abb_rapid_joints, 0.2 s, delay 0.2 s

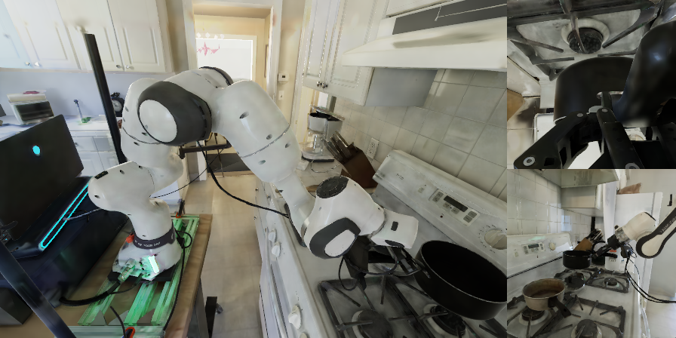R joints -35 29 17 -117 -33 194 18, 738 -162 154, 75 -3 -66, 5 100 0, 25. Camera 306 -519 614, 2 88 -47, 100 -1 3
MoveAbsJ [-35.0,29.0,16.8,-116.8,-33.5,193.9,17.8], vmax, fine, tool0;
g_MoveTo 25.2;

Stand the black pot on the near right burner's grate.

MoveAbsJ [18.9,29.7,-33.5,-121.7,-4.3,190.5,32.4], vmax, fine, tool0;
g_MoveTo 0.0;
